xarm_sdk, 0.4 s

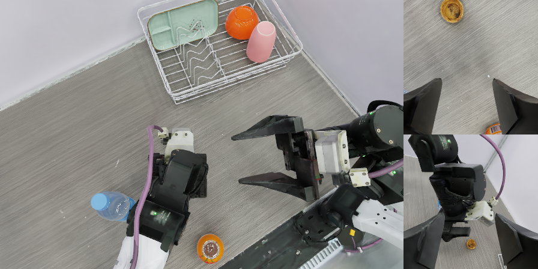R 198 -111 315, 30 95 8, 85 -30 43, 69. L 275 -17 96, 52 -33 -79, -52 -85 1, 70. Camera 142 8 758, 28 -18 -94, -53 -85 0
right.set_servo_cartesian([198.2, -111.4, 315.1, 79.9, -64.4, 171.6])
right.set_gripper_position(677)
left.set_servo_cartesian([275.2, -16.5, 95.9, 179.2, -37.7, -31.2])
left.set_gripper_position(684)

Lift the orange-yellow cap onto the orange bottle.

right.set_servo_cartesian([202.2, -110.8, 307.6, 81.9, -65.4, 169.6])
right.set_gripper_position(683)
left.set_servo_cartesian([369.6, -44.2, 60.7, 180.6, -43.1, -23.4])
left.set_gripper_position(681)
